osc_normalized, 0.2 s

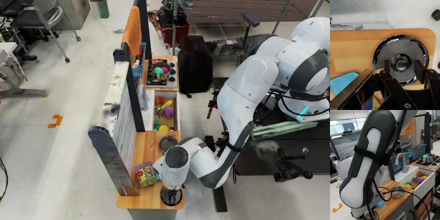R 585 372 22, 0 0 -100, 1 100 0, 46. Camera 620 634 895, 1 -64 -77, -100 -3 1

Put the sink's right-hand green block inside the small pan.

[-0.006, -0.010, 0.060, 0.000, 0.000, 0.000, -0.03]
